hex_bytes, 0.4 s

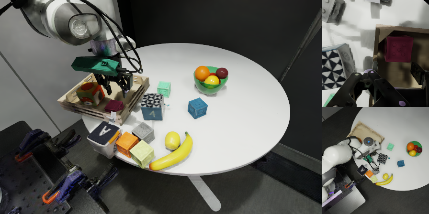R -178 379 477, -3 100 -2, -96 -2 27, 62. Camera 478, -2 69 73, 100 3 0

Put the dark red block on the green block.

88186F8A47EF803805492
